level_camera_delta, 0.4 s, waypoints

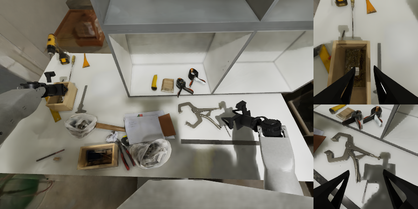R 415 683 290, -35 71 60, 87 0 50, 85. L -601 682 466, -4 82 57, 100 0 8, 45. Base. Head 0 62. Camera 798, 0 88 47, 100 0 0

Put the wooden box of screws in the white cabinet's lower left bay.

R500500500500500500501 L508543499499501499501 B500500500
